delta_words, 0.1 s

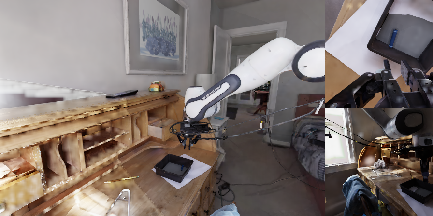R 134 402 820, -7 99 12, -100 -7 3, 23. Camera 537, 0 21 98, 100 1 0

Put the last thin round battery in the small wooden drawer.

R left 23 down 44 near 1 tipnear 7 cw 14 tipright 3 close 1
